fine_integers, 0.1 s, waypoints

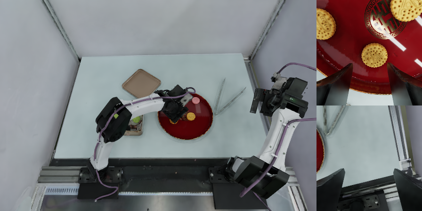R 225 -424 229, 55 -15 -82, -26 -97 0, 85. L 298 -44 45, 26 -29 -92, -76 -65 -1, 59. Camera -175 0 967, 51 3 -86, 1 -100 -3
22481,-42449,22899,28985,-3786,9038,8500,29839,-4420,4530,26584,-12317,5535,5941

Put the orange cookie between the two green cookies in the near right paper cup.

22526,-42510,22846,29043,-3690,9017,8500,29925,-5457,4861,26569,-12154,5647,5976
